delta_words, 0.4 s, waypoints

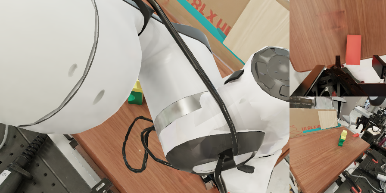R 146 743 213, 0 100 -2, 88 1 47, 58. Camera 812, 0 90 44, 100 0 0

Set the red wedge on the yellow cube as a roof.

R right 7 down 16 near 6 tipaway 1 cw 4 close 1
